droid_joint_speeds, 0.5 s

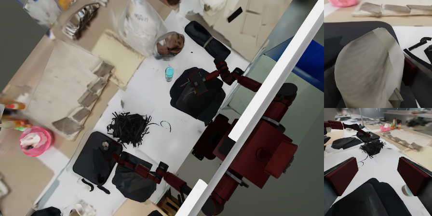R joints 138 -77 -99 -100 64 87 -23, 511 -117 330, 45 78 -43, 87 -50 0, 66. L joints -134 -75 94 -32 -25 23 14, 819 660 57, 81 7 -59, 9 -100 0, 53. Camera 551 125 1290, 2 -4 -100, -82 -57 0

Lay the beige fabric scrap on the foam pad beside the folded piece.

[0.00, 0.00, 0.00, 0.00, 0.00, 0.00, 0.00, 0.28, -0.01, 0.00, 0.00, 0.01, -0.01, -0.01, 0.01, 0.15]
